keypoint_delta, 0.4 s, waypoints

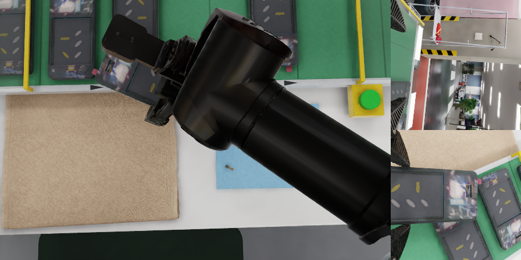R -76 753 167, -32 94 14, 40 0 92, 86. L -566 675 144, -11 4 99, 99 -8 11, 95. Camera 840, -2 99 12, 100 3 0

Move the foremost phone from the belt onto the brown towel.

R485499485527501483461501467
